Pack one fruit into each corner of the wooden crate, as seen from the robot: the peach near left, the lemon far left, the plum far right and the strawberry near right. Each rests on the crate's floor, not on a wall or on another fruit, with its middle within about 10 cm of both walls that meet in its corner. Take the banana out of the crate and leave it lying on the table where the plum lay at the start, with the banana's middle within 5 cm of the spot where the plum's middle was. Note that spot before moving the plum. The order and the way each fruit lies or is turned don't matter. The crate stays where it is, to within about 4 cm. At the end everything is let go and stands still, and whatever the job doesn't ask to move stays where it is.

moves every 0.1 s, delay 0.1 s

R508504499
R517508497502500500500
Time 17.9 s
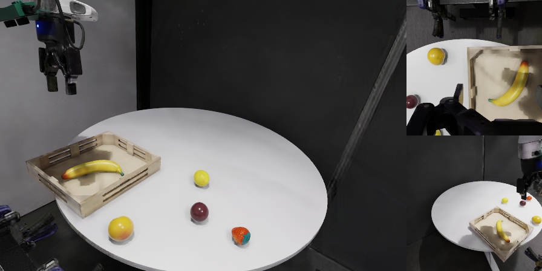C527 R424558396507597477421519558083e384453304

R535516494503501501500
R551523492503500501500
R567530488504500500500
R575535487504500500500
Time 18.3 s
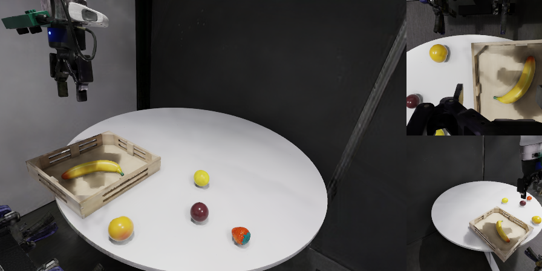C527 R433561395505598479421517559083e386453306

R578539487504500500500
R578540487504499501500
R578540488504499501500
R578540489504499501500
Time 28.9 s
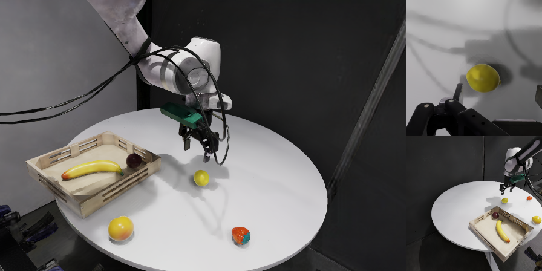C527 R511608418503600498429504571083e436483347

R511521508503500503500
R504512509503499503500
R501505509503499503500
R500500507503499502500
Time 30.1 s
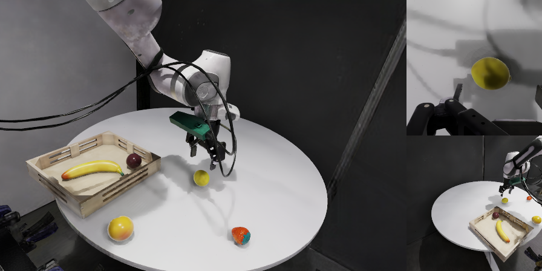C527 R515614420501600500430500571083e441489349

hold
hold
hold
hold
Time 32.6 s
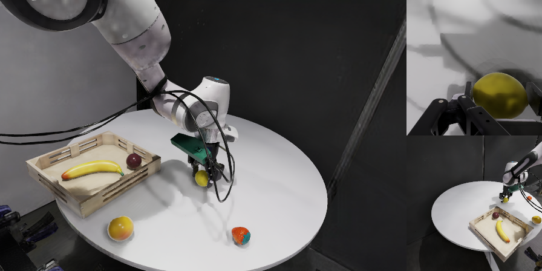C527 R517631419500600501430499571063e446499352

R500502498
R500502498
R500502498
R499502498
R499502498
R499502498
R499502498
R499492498
R499481498
R497460499
R494439501
R478424506500502500490
R462416509500503500490
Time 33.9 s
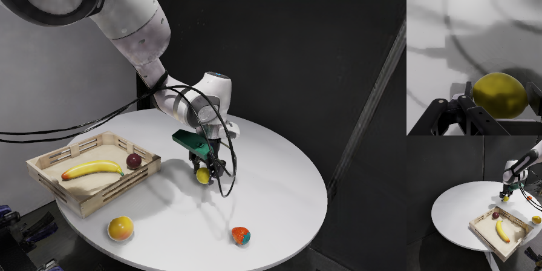C527 R517625420500600500429500571063e444496351

R437428514500505500490
R417442515500506500490
R404461515500507501490
R399474513500507501490
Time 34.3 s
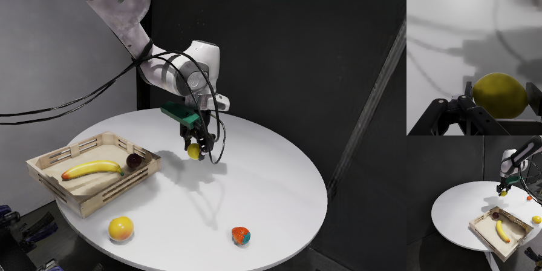C527 R504609427501600500432501574063e435485350

R402482512501508500490
R406485513502508499490
R409485513502509498490
R411484514503509498490
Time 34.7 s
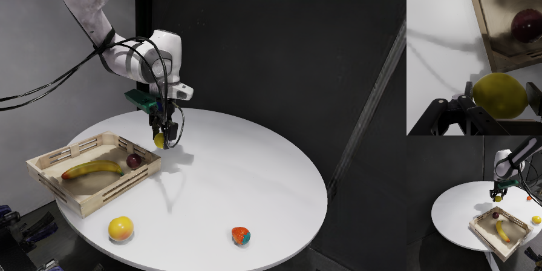C527 R476607435499600498438501578063e424478351

R411485515503509498490
R412486516503508498490
R416495515503508498490
R420503515503507499490
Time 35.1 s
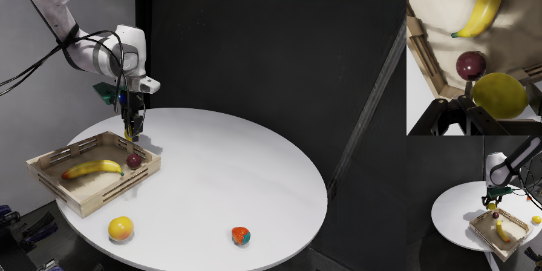C527 R449607442499600497444502583063e415475353

R436519510503506499490
R452533507503505499490
R473541504503504499490
R488544502503503500490
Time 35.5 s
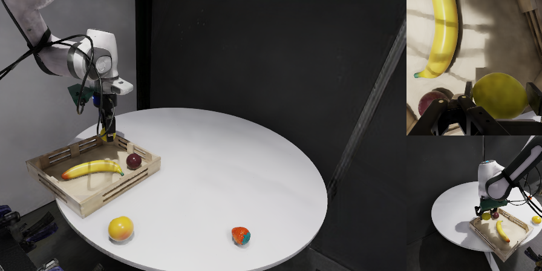C527 R429615446500600497448503586063e409476358

R498536501503502500490
R502527502503502500490
R502514505504501499490
R500506508504501499490
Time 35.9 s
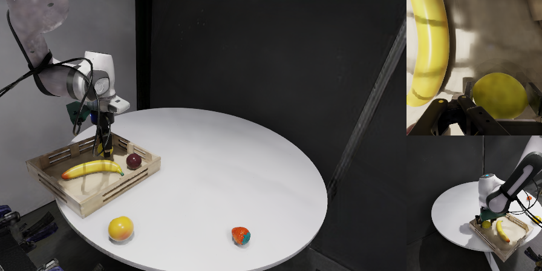C527 R427629444500600497449503586064e410483363

R499500508504501499490
R498500506503501500490
R498500506503501500490
R498499505
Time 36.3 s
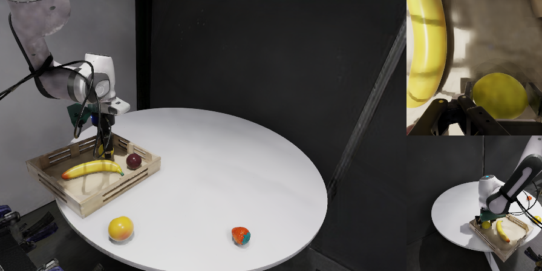C527 R428629445500600498449502586063e410484364

R498499505
R498500505
R498500504502501500521
R498500502501501500521
R498500501501500500521
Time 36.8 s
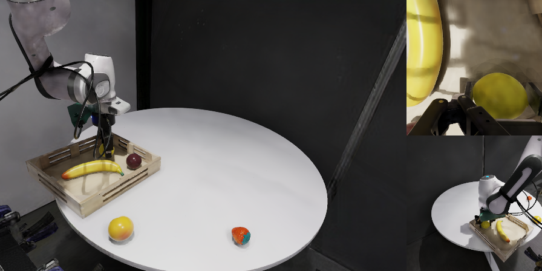C527 R428630446501600499450501587067e410484364

R498499500501500500514
R499496500500500500505
R500494500
R500493499
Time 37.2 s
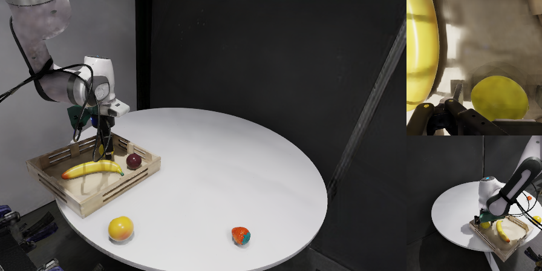C527 R427631447500600500450500587084e411485365

R500494499
R500494499
R500495498
R500496497
R499497496
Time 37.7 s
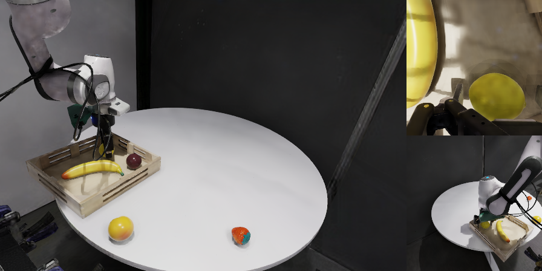C527 R427630447501600501450499587084e410484365

R499498495
R499499496
R499500497
R500500497
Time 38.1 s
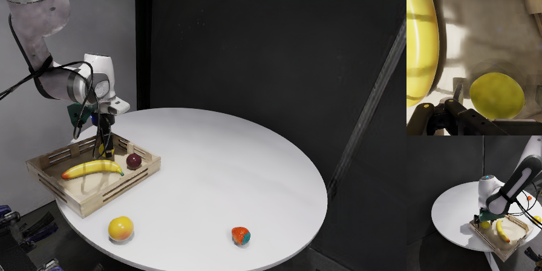C527 R427629447501600500450500587084e410484364

R500500498
hold
R500490499
R500480499
R500461498
R500446497
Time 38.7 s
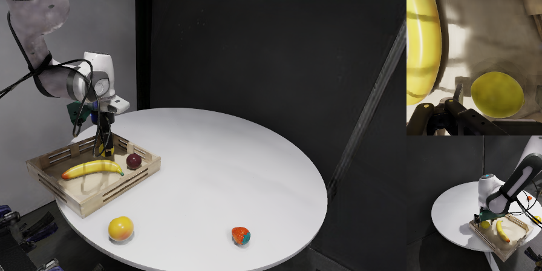C527 R427627447501600499450501587084e410482363

R499444483
R499448469501502501500
R498467448501503501484
R497482434501504502484
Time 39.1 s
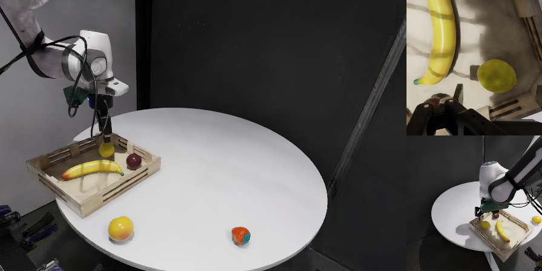C527 R428612443502600499451502587082e408473354

R496499436501505502487
R496509446503505502500
R496513467504505501500
R497514484504505501500
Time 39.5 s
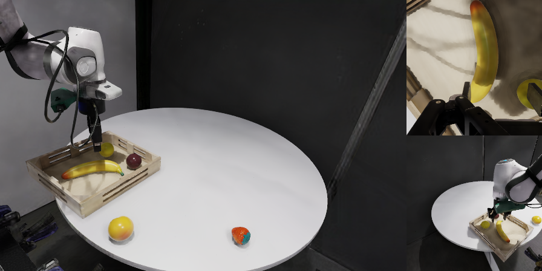C527 R428611424501600497454504589068e406466345

R499509498504504501500
R501504505504502501500
R503502509504502501500
R503501510504502501500
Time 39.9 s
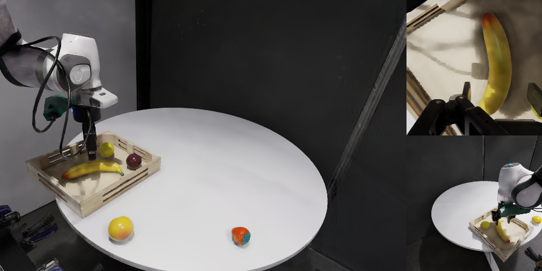C527 R426614419501600496456504590068e405465343

R503501510504502501500
R503501510504502501500
R503501508504501500500
R502502505
R501503503
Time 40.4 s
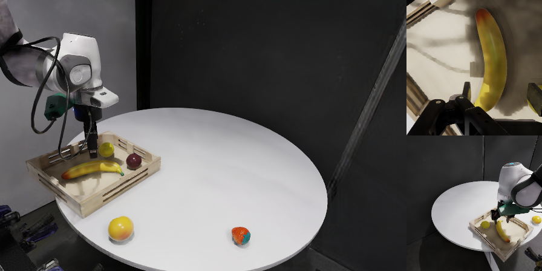C527 R427613421501600500458501591068e406465343

R500503501
R499503501
R499502501
R499502501
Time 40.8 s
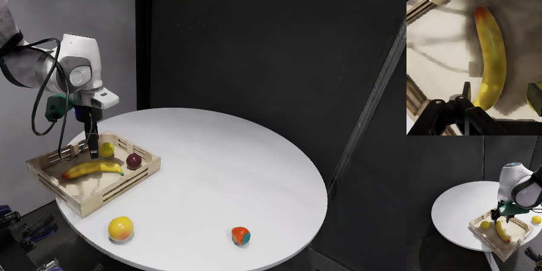C527 R427614421501600501458500591068e406465344

hold
hold
hold
hold
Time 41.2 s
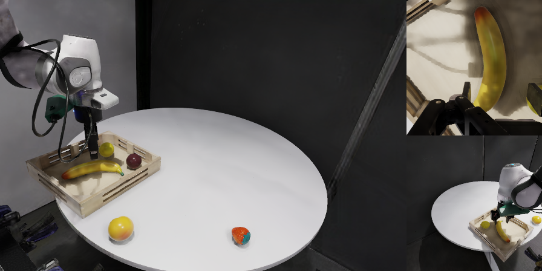C527 R427614421501600501457500591068e406465344

hold
R499509500
R498518500500501500500
R497531500499502500500
R497540500
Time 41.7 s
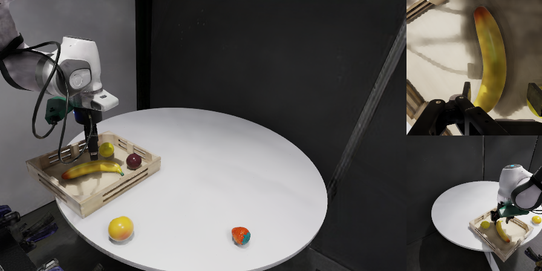C527 R427616421501600501457500590068e406467346

R498539500
R500535503
R502526504
R502518506
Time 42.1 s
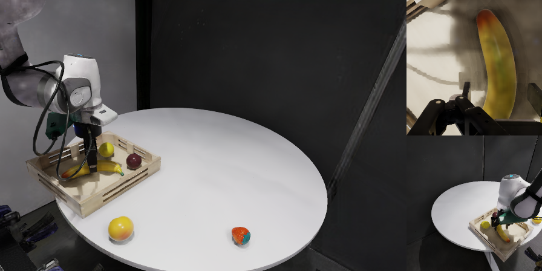C527 R426627420500600500458500591068e408471352

R502510505
R502504505
R501501504
R501500504
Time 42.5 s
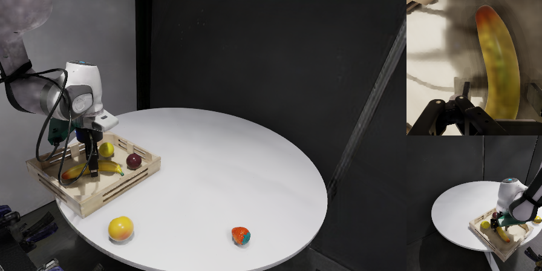C527 R426631421500600500458500591068e409474355

R501500503500501499460
R501501502500501499460
R501501502500501499460
R501501501500501500460
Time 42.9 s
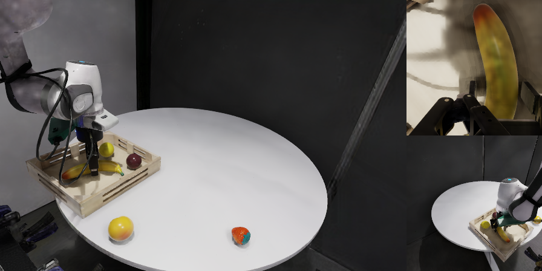C527 R426630421500600500459500591050e409474355

R501501501500500500460
R500501500500500500464
R500501499500500500467
R500501499500500500467
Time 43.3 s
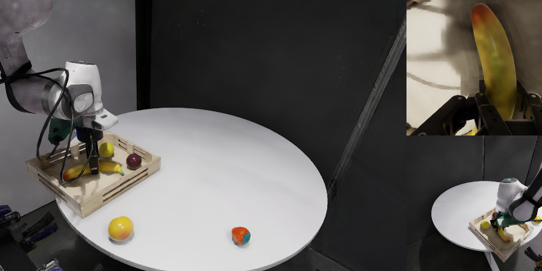C527 R426630422501600500459500591033e409474355

R500492499500500501467
R500482499
R500463499
R500443498
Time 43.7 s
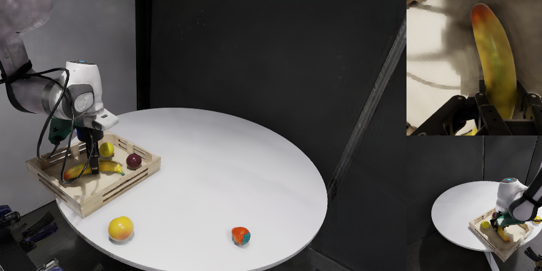C527 R427630422501600501459500591033e409473354

R508431492
R515425485
R533434474
R547446464
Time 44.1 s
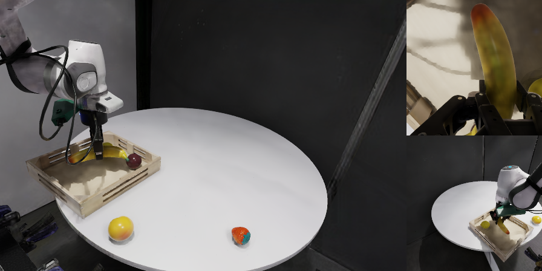C527 R432615424502600501460500592033e408467346

R558464456498498502490
R565477453498498502490
R566487454499498503490
R564491457499498503490
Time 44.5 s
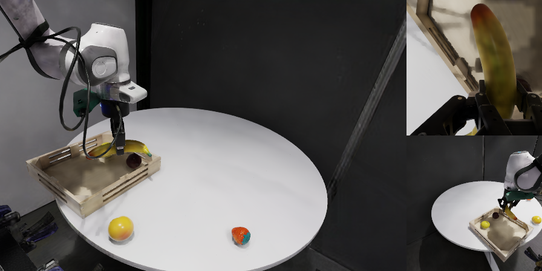C527 R453605414503600501460501592033e410463337

R564492461500498503490
R565492466500498503490
R566494469500498504490
R568496471500497504490
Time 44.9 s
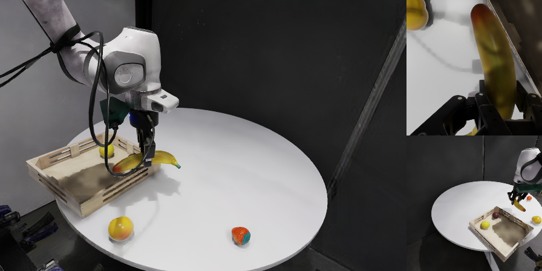C527 R476604401504600500460501592033e416463333

R569501473500497504490
R569506474500497504490
R564518478500498504490
R560528481500498505490
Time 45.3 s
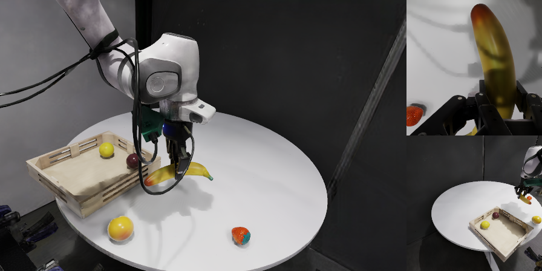C527 R499604390504600500460502592033e424467333

R544543489500498505490
R531553495501497504490
R516553503501497504490
R508549509502498502490
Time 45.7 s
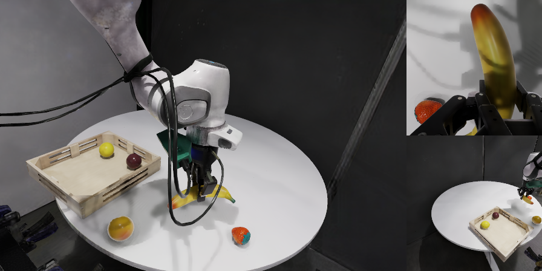C527 R513616383502600498460503591033e436475336

R503538512503498502490
R501528512503498501490
R501517511503498501490
R501510510503499501490
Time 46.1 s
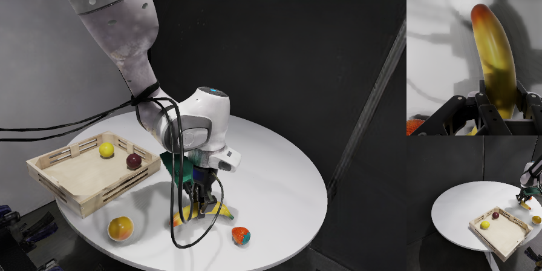C527 R514630383501600497459503591033e442483341

R501503509503499501490
R500499509503499501490
R499498508503499501490
R498498507503499501490
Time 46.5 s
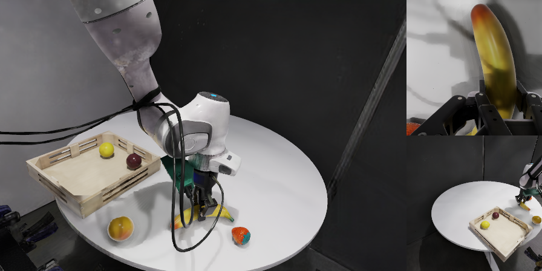C527 R515632383501600497459503591033e443485342

R498498507503499501490
R498498507503499501490
R498498506503499501526
R499498504502499501526
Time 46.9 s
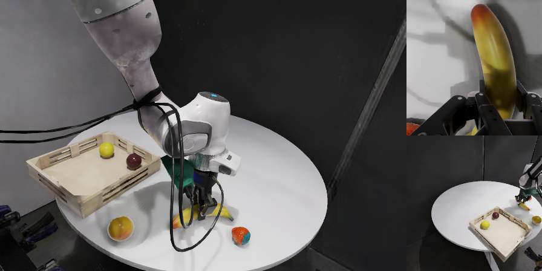C527 R514632385501600499459501591033e443485342

R500499502501499500526
R500499500500500500518
R500499499500500500509
hold
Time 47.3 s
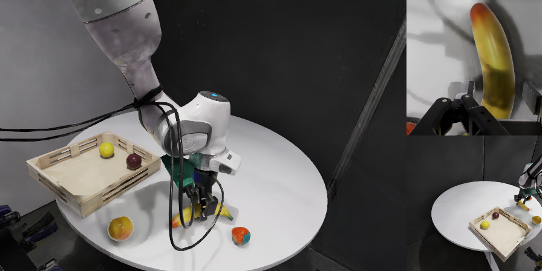C527 R514632385501600500458500591058e443485342

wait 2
R499490500
R499480500
R499461499
R499444498
R505438489499497502500
